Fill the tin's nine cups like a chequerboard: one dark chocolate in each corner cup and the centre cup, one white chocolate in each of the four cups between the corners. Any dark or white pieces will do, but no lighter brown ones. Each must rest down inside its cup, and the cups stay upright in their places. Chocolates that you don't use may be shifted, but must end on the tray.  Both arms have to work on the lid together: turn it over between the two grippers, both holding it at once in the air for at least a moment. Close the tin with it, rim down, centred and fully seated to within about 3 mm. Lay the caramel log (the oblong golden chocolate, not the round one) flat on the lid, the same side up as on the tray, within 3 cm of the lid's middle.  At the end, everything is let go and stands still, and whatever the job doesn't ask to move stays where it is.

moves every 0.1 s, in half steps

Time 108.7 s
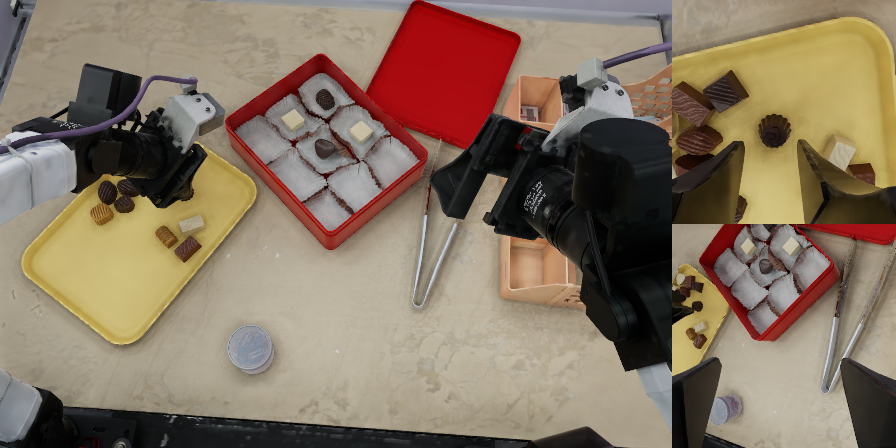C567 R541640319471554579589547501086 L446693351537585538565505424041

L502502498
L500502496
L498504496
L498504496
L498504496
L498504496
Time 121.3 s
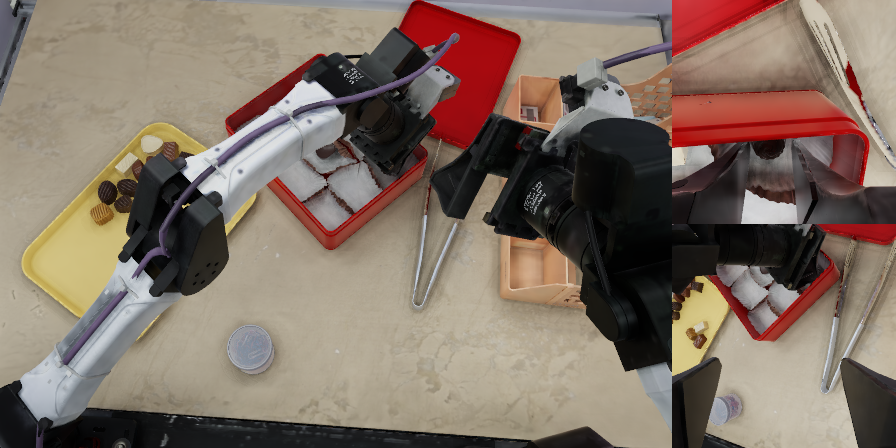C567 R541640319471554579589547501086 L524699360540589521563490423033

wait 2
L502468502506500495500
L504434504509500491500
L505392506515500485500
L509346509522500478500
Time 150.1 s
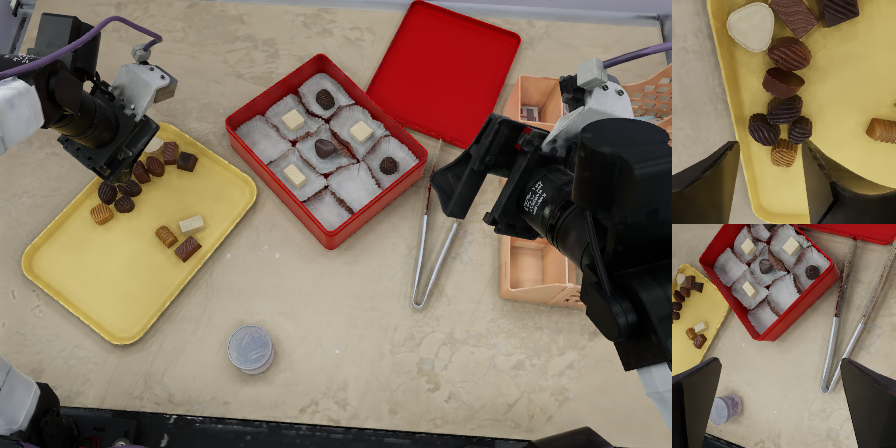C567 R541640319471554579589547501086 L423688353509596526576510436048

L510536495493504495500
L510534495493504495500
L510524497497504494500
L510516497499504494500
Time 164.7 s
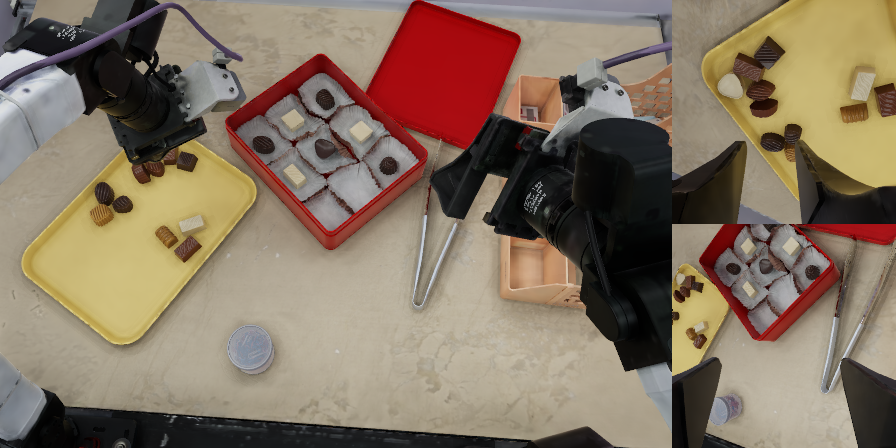C567 R541640319471554579589547501086 L440673353514595527537521409038

L439500468502536496500
L436508464500538496500
L440512461498538496500
L453534470498534496500
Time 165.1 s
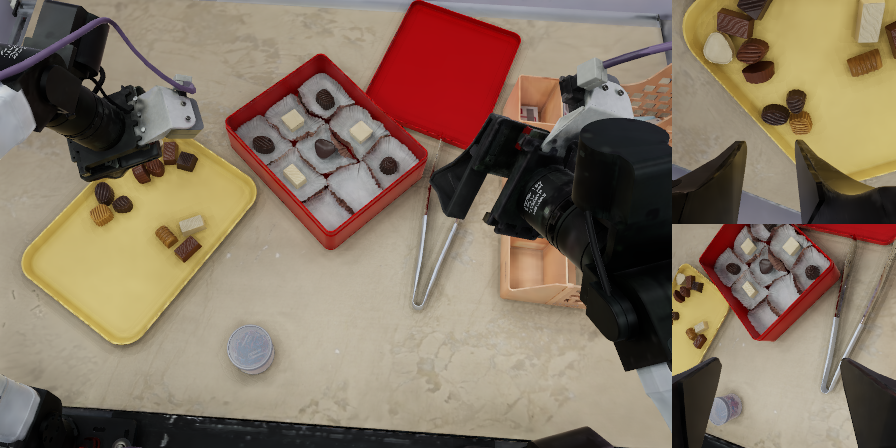C567 R541640319471554579589547501086 L428674348516596524525520405038

L465552473496530496500
L480562478496526496500
L495560492495520494500
L505550506497514492500
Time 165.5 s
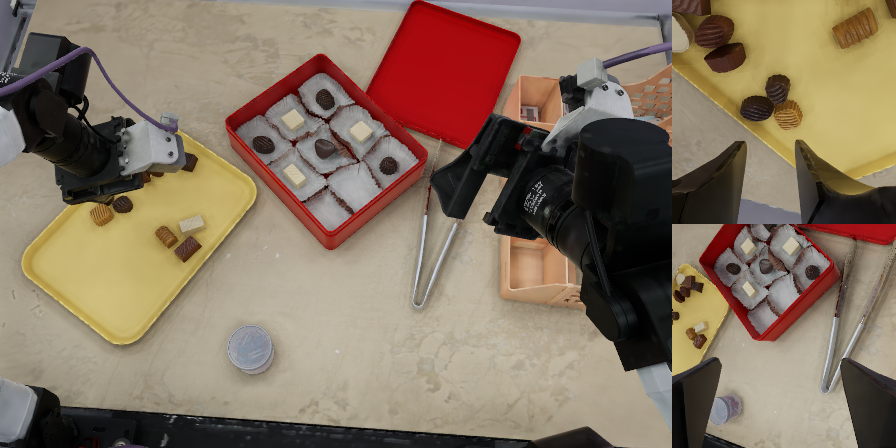C567 R541640319471554579589547501086 L423682343516597518517515403038

L511548511497510492500
L511552507493506493500
L510548501491504493500
L508540501491504493500
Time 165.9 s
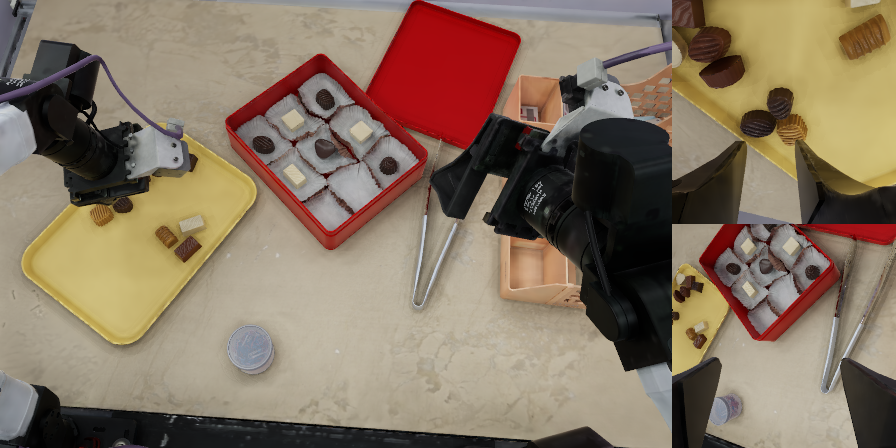C567 R541640319471554579589547501086 L423688345517597517514514402038

L508536499491504493500
L508534497491504495500
L508534495489502495500
L508534495489502495500
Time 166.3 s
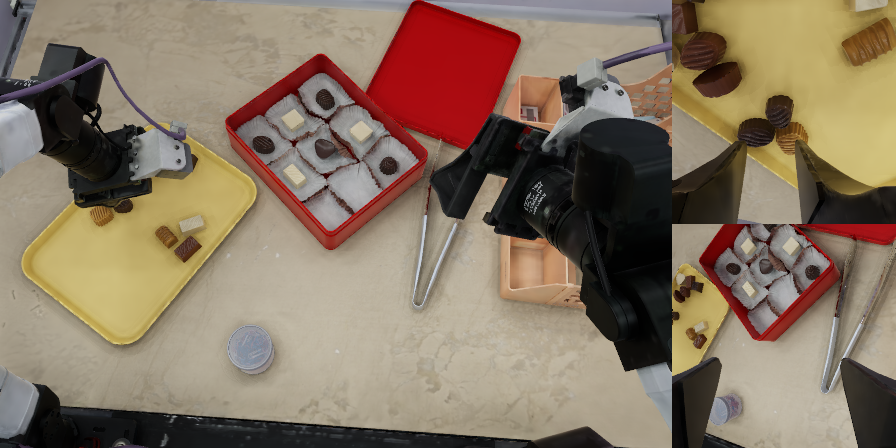C567 R541640319471554579589547501086 L423691345517598514514512402038

L508530495489502495500
L508522497493502495500
L508514499495502492500
L508510499497502492500
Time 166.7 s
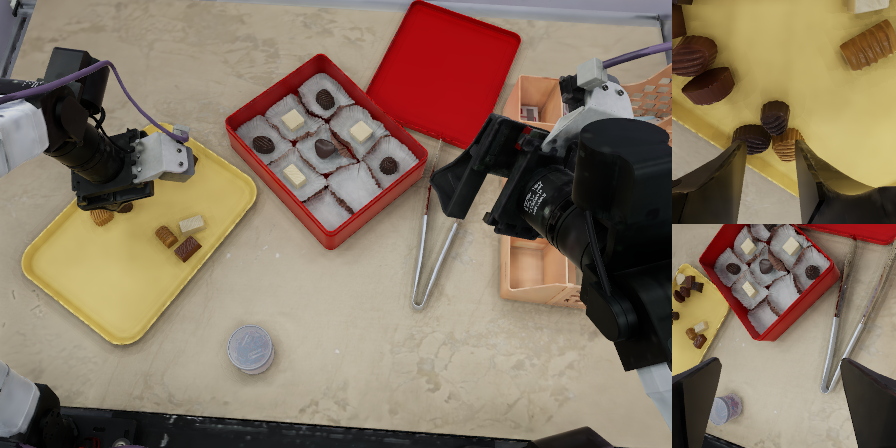C567 R541640319471554579589547501086 L423693344516598512514510401038

L510510499497502492500
L510510499497502494500
L508508499495502494500
L506508497
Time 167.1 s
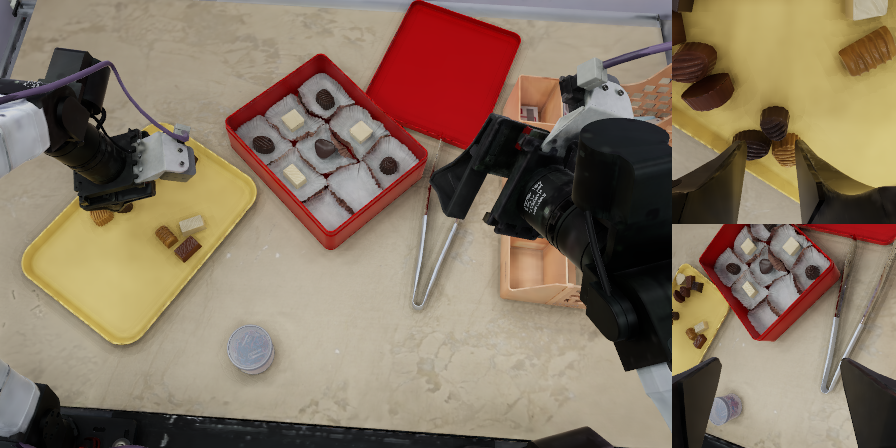C567 R541640319471554579589547501086 L424694344518598511514508401038

L502504498
hold
L500496502
L500496500
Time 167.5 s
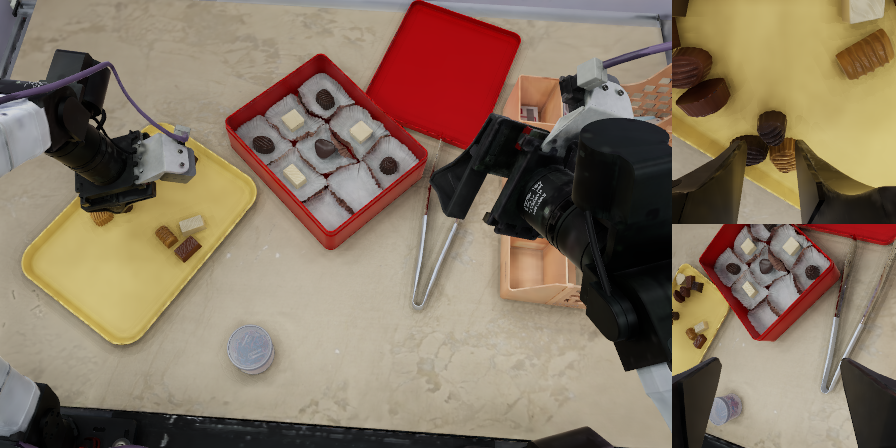C567 R541640319471554579589547501086 L424695344520598510513507401038

L500496500
L500496500
L500496502
L500496502
L500496504
L500496504
L500496504
L500496502
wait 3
L498508500498500500500
L496514500496500500500
L496520498494500503500
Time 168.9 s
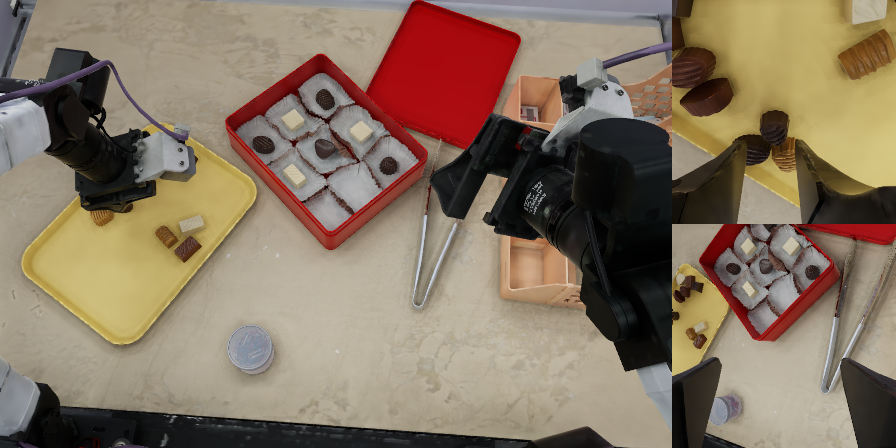C567 R541640319471554579589547501086 L425694345520598510513508401038

L494526499492498503500
L494522497494498501500
L494520499494498501500
L494520501494498501500
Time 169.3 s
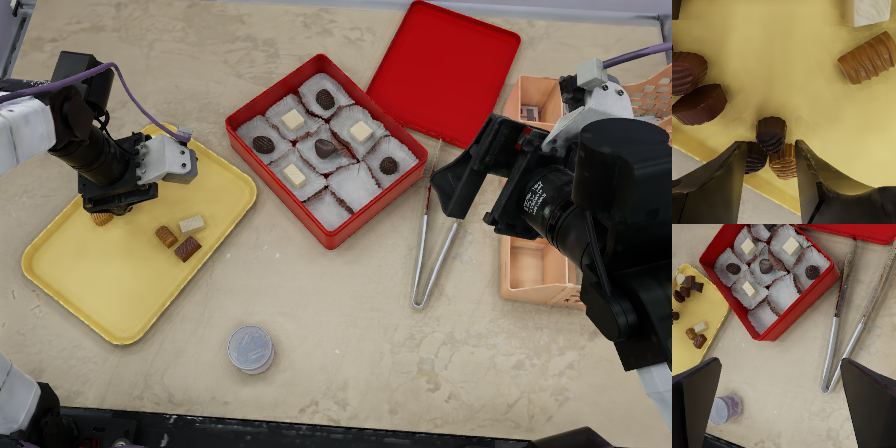C567 R541640319471554579589547501086 L424697344519598507513505401038

L496522500494498501500
L496520500494500501500
L496514498
L496508500
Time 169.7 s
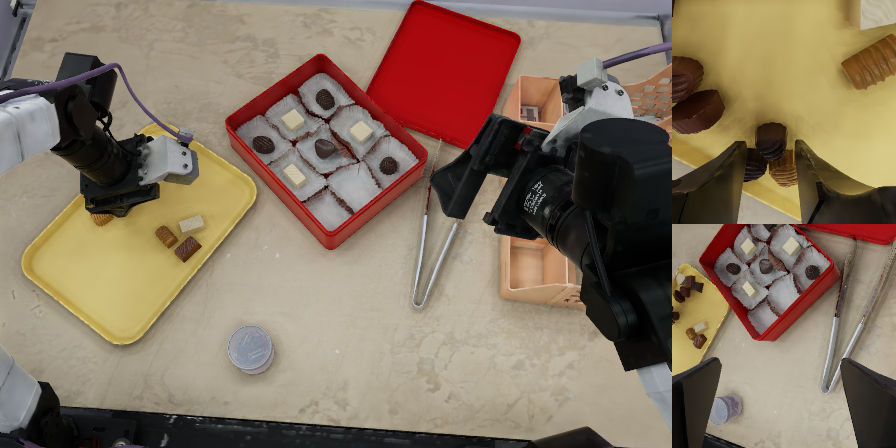C567 R541640319471554579589547501086 L424699344519598505514503401038

L496508500
L496508500
L496508500
L496506498
L498504500
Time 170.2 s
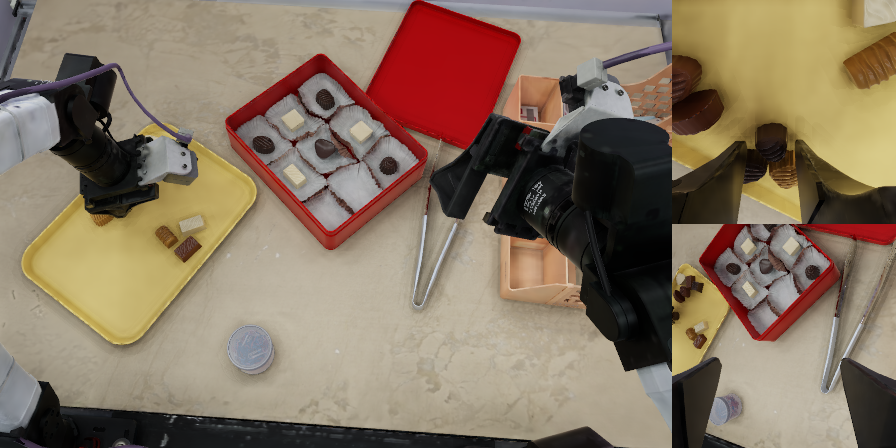C567 R541640319471554579589547501086 L424700344519598505514502401038

hold
hold
hold
L502500500500500500470
L502500500500500500470
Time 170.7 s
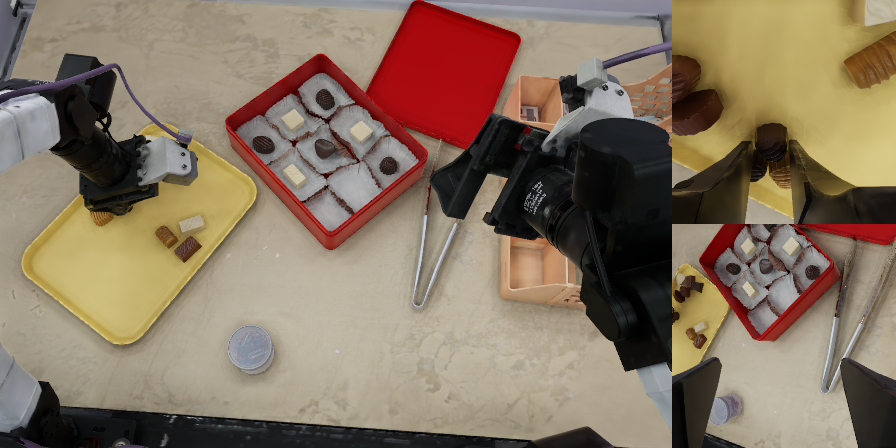C567 R541640319471554579589547501086 L424700344519598504514502401025

L502500500500500500479
L502500500500500500486
L500500500500500500485
L500500500500500500485
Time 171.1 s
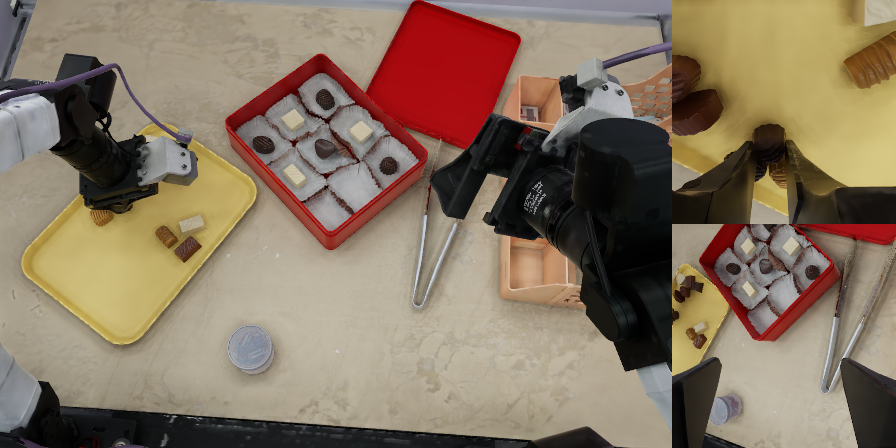C567 R541640319471554579589547501086 L424700344519598504514502401023

L500464500512500499490
L500430500522500498490
L510388499520498498490
L522358494516496497490
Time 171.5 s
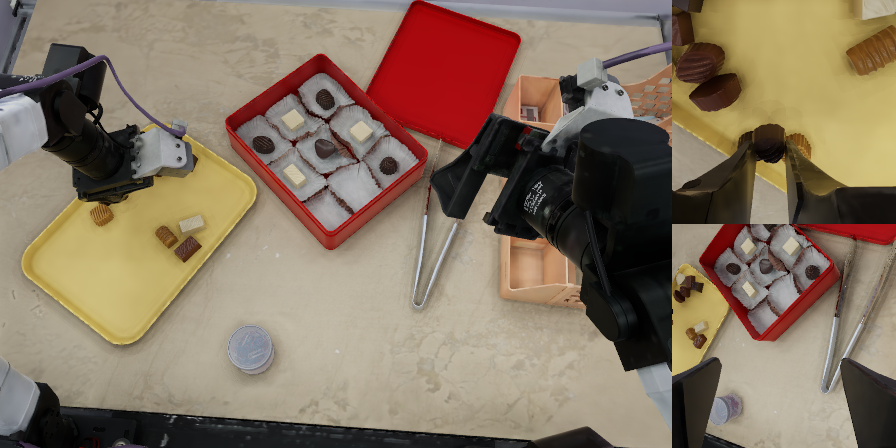C567 R541640319471554579589547501086 L424691346520597512514509401023

L545378486504490498490
L565412482496486496490
L580442470489482495490
L583466468487478495490
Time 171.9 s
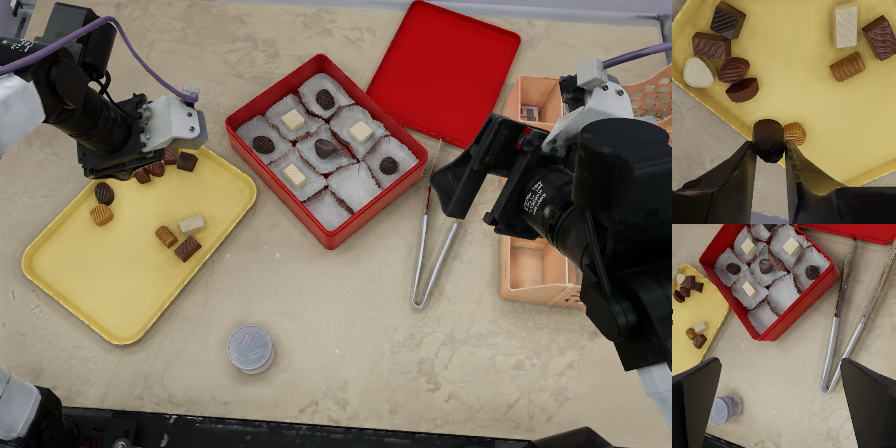C567 R541640319471554579589547501086 L434677346522596515517511402023

L584480474487474495490
L589492482489472495490
L561502486490476499490
L561502488492476499490
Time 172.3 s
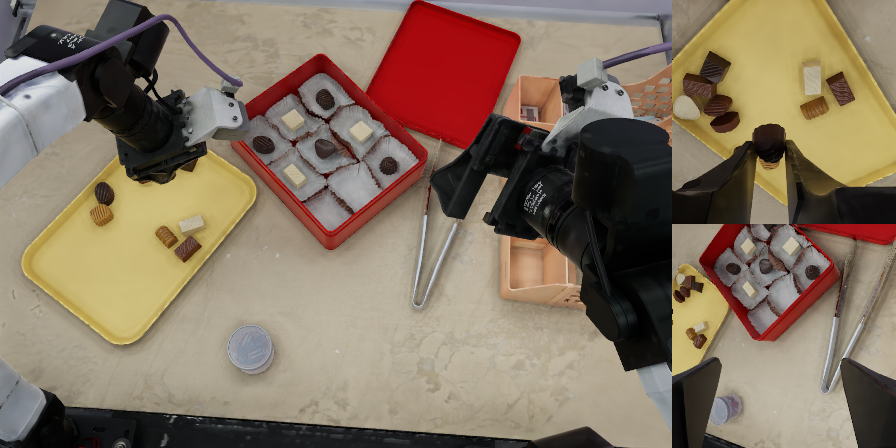C567 R541640319471554579589547501086 L447675344524596512525506403023

L566498492494474499490
L582496494496474496490
L566498496496480498490
L564500496496478498490
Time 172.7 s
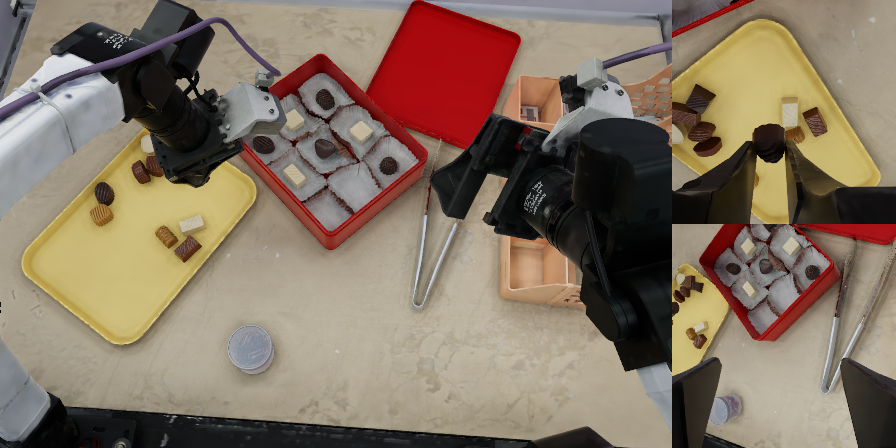C567 R541640319471554579589547501086 L457675343526596510531502405023

L566498500498474498490
L584496498498474498490
L568496496500480498490
L568498498498478498490
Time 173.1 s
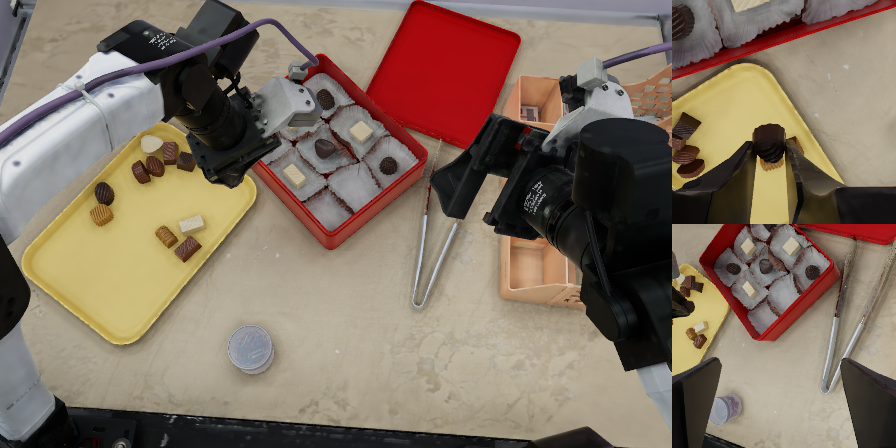C567 R541640319471554579589547501086 L469675342527596510539498408023

L566498500498476498490
L585494504498474498490
L564498498500480500490
L566498492498480500490
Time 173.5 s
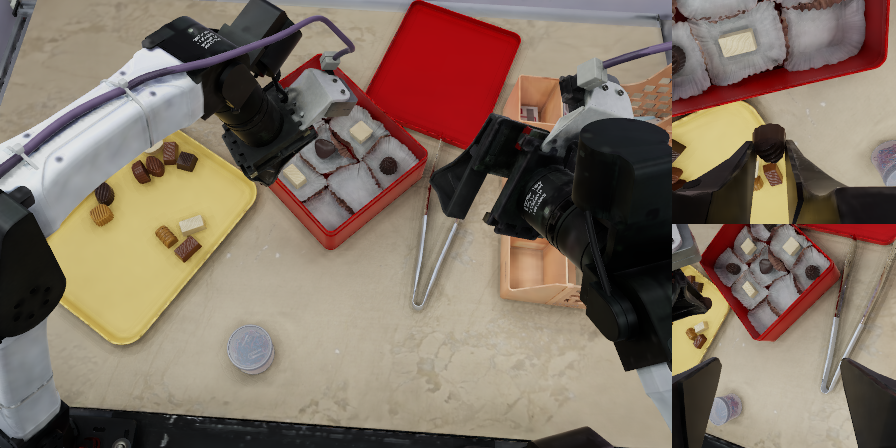C567 R541640319471554579589547501086 L481675343528595510546496411023

L564498494498476500490
L579496503498474498490
L564500498498478498490
L554508493496480502490
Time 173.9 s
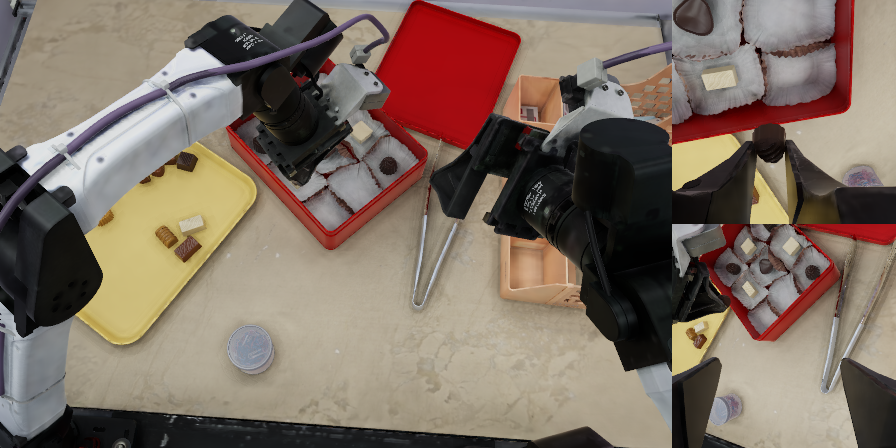C567 R541640319471554579589547501086 L492675343530595510552493415023

L541510492496480504490
L544506500498482502490
L542510496498484502490
L534508495498486504490
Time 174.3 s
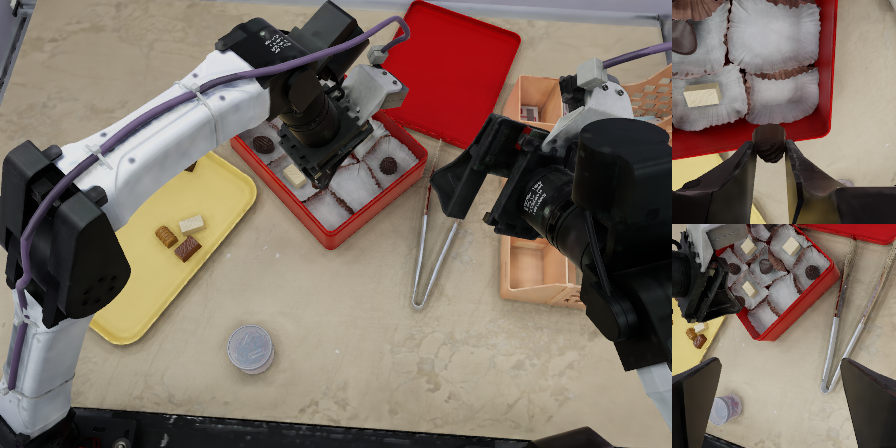C567 R541640319471554579589547501086 L498677343530595510557491418023

L522504496500488504490
L512506499500490504490
L506510497501492506490
L506514499501494506490
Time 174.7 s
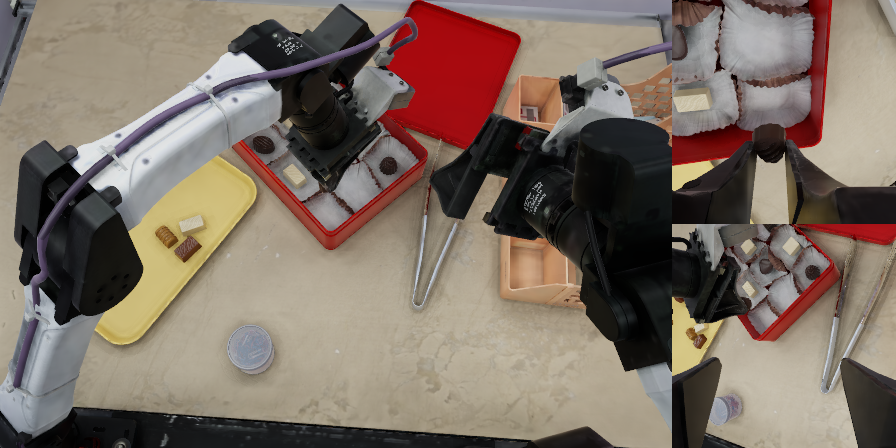C567 R541640319471554579589547501086 L500678342529595508560489420023

L508518501501494506490
L508518499501496506490
L508514499503496506490
L508508499503496506490
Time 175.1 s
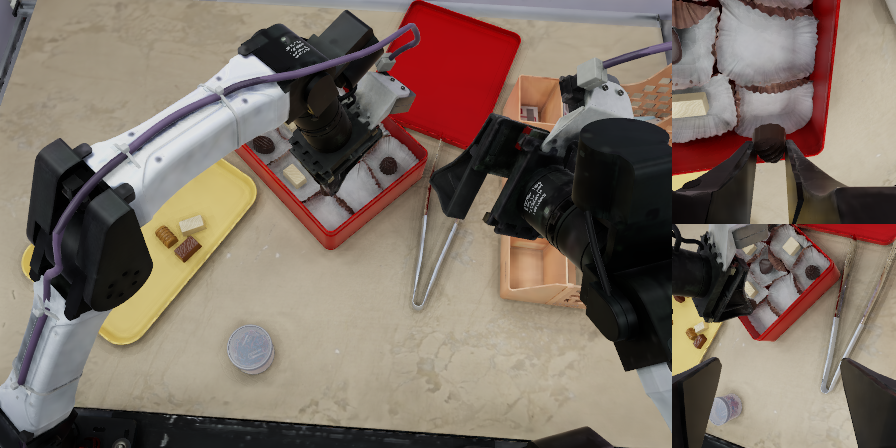C567 R541640319471554579589547501086 L501681342527596506561488421023

L506502499504496504490
L506498499504496504490
L504498500504496504490
L504498500504498504490
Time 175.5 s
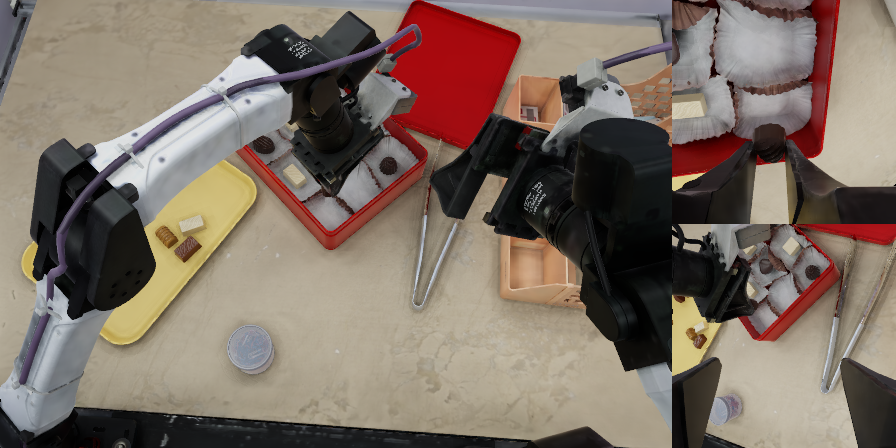C567 R541640319471554579589547501086 L501681342527596506561488422023

L504498500506498503490
L504500500504498504490
hold
hold
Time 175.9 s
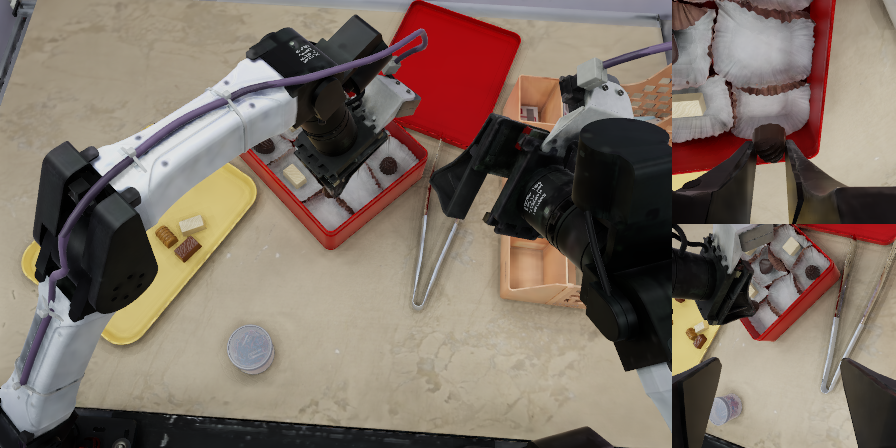C567 R541640319471554579589547501086 L502681341525597508562491422023

L498500504
hold
hold
hold
L498530500494500505490
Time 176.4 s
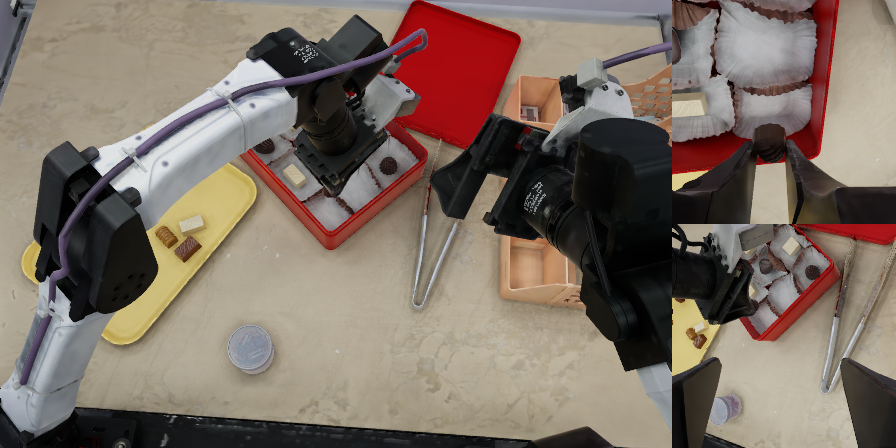C567 R541640319471554579589547501086 L501681342525597509562491422023

L496552498491500509490
L494558497491500509490
L491560493489500509490
L489546493491500507490
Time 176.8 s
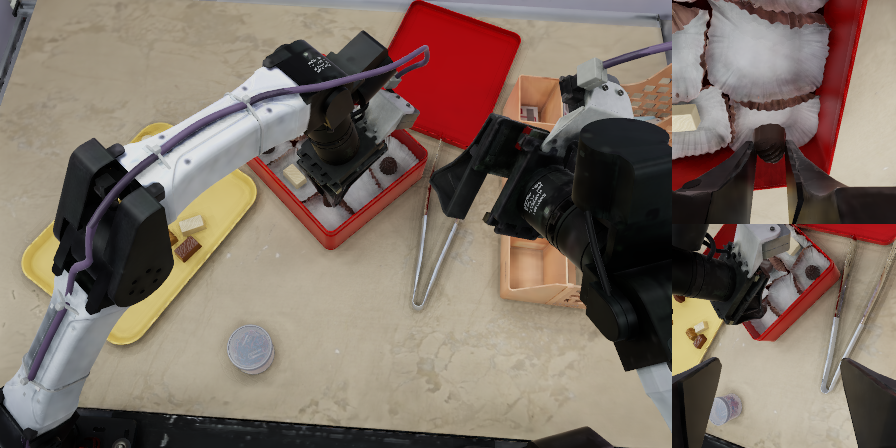C567 R541640319471554579589547501086 L501689341520598504562491422023

L489542495493500507490
L489544493493500507490
L491542493493500507490
L491532495494500505490
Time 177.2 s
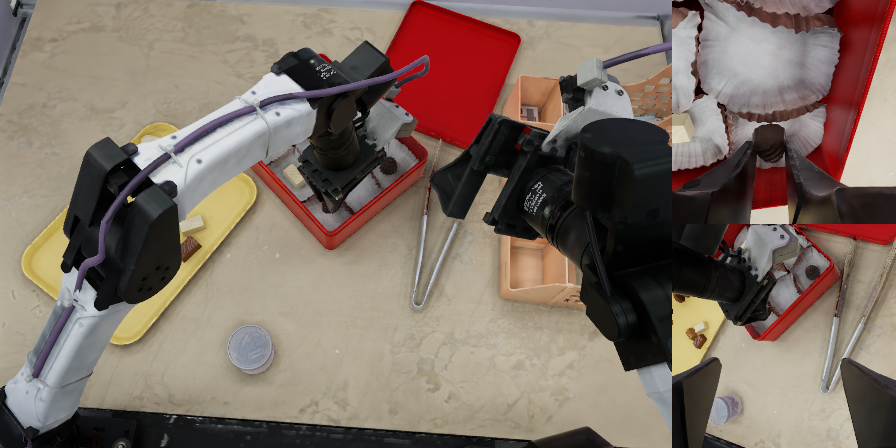C567 R541640319471554579589547501086 L501694341517598502563490423023

L491528495494500505490
L491526495494500505490
L489528495494500505490
L489528495494500505490
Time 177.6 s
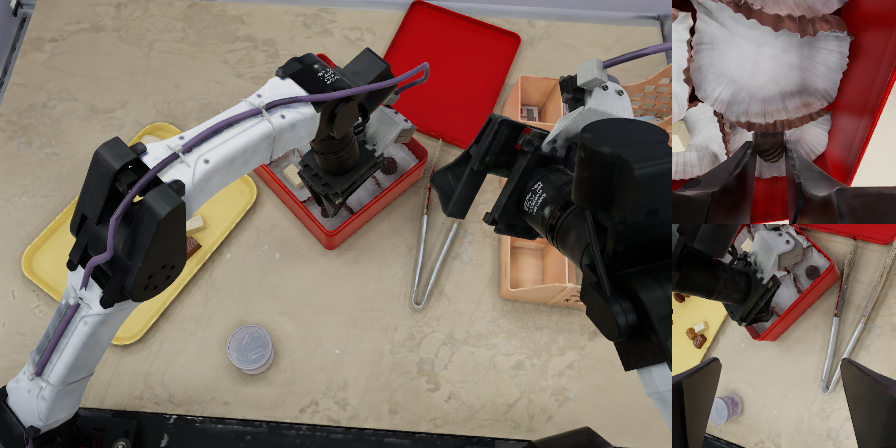C567 R541640319471554579589547501086 L500697340516599500563490423023

L491524495494500505490
L492518497
L492514497
L494508499
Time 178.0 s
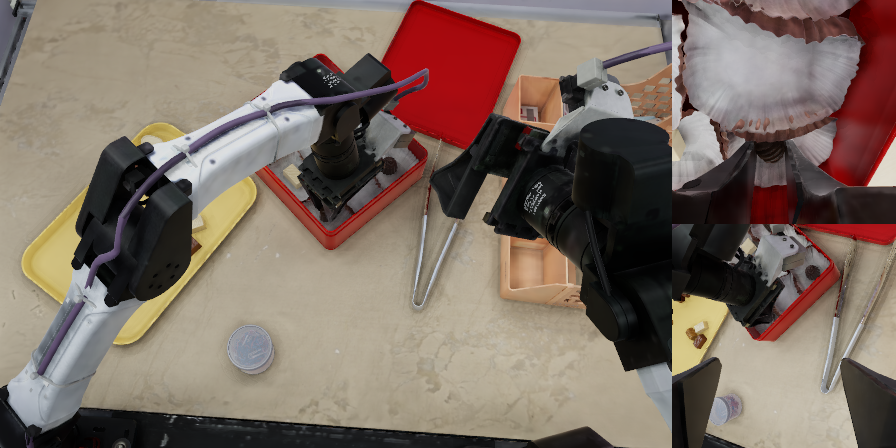C567 R541640319471554579589547501086 L500699340514599499563490423023

L494502499
L494502499
L494502499
L496502498
L496502496
L498502496
L498502496
L498502496
L498502496
L498502496
L498502496
L498502496
L498502496
L498502496
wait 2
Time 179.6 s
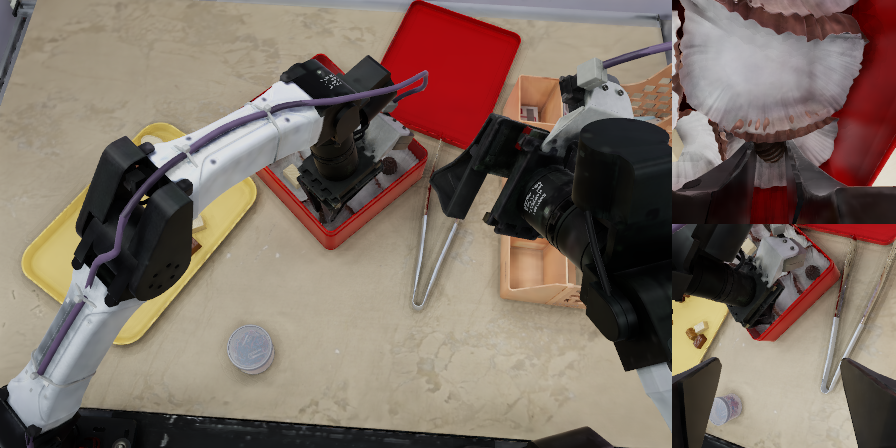C567 R541640319471554579589547501086 L499700339514599498563490423023

hold
hold
L500498500500500500514
L500498500500500500506
L500498500500500498505
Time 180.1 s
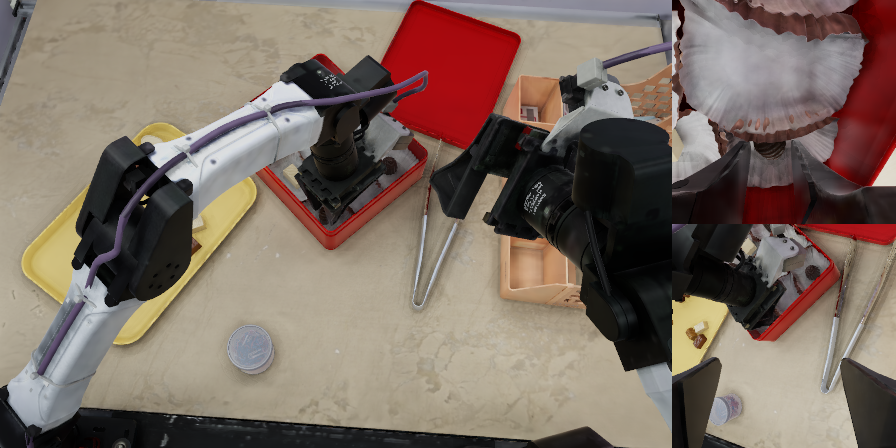C567 R541640319471554579589547501086 L499700339514599498563490423030

hold
hold
L504494502
L506494503
L507460505509500491500
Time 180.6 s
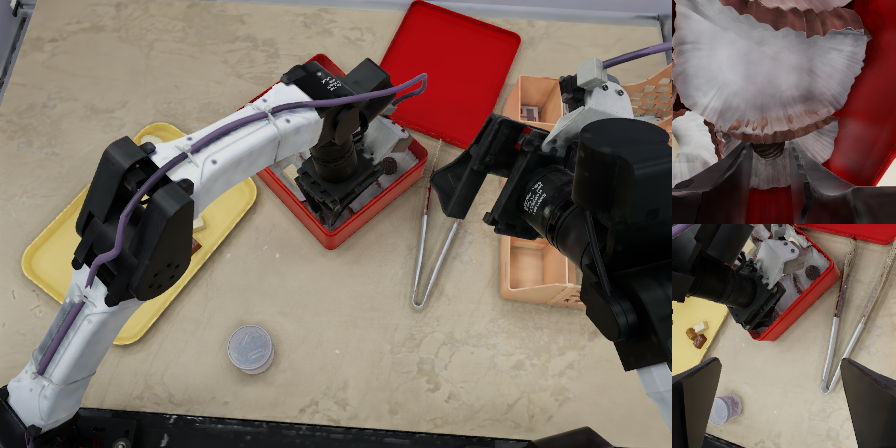C567 R541640319471554579589547501086 L499700339513599497563489423028

L509426509515500487500
L511382513522500478500
L518342520529500471500
L502338520531488469500
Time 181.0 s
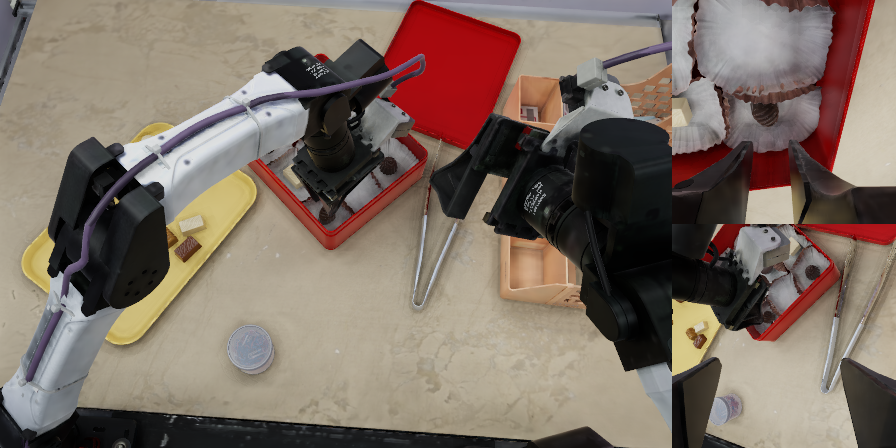C567 R541640319471554579589547501086 L500687339521598504562490422028

L485354515530478473500
L459402510522464480518
L445438513517454486518
L432470521513444491513
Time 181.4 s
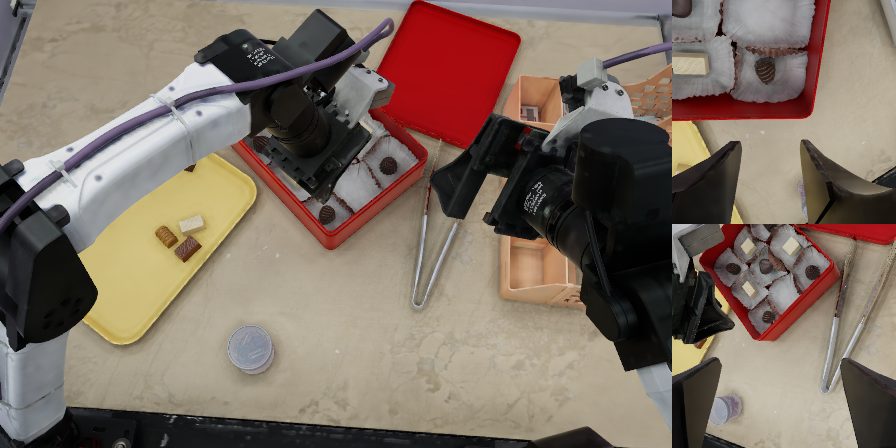C567 R541640319471554579589547501086 L494672337529595515570490430046

L430482525513440493500
L432486526515440493500
L434484526515438493500
L434482526515438493500
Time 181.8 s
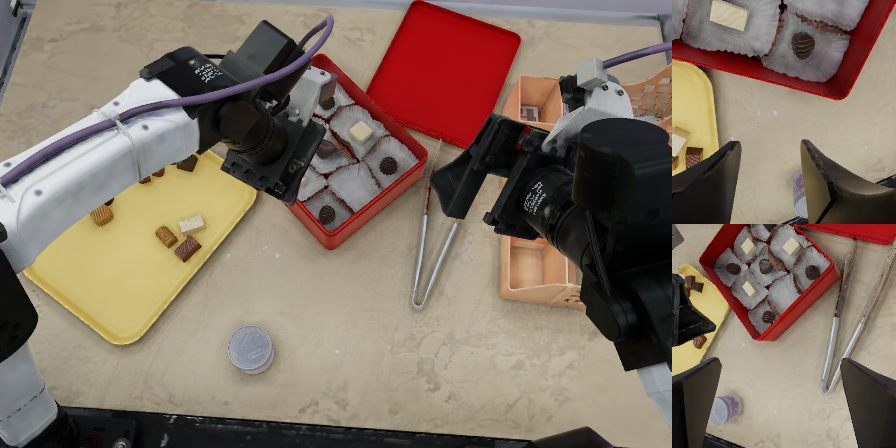C567 R541640319471554579589547501086 L482673336524595522586490449046

L434482526516438495500
L430486525516438495500
L430488525516438495500
L426490523514436495500
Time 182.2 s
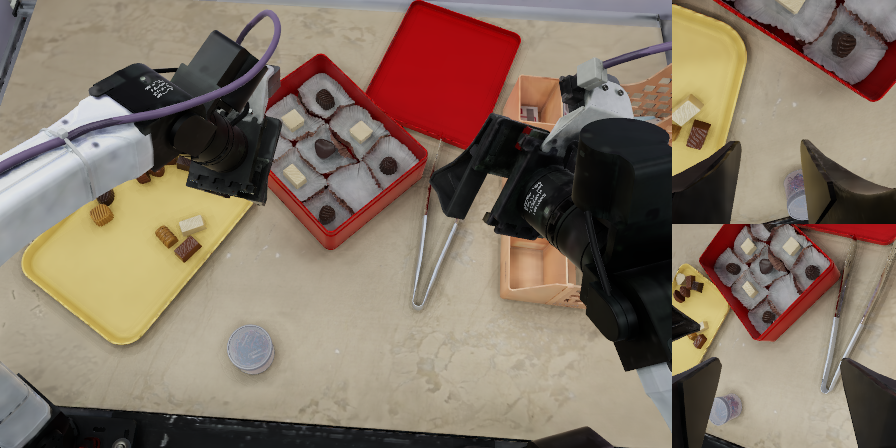C567 R541640319471554579589547501086 L471673335518594529596490473046

L426490523514436497500
L426492523514436497500
L423496519514438499500
L421502519514438499500
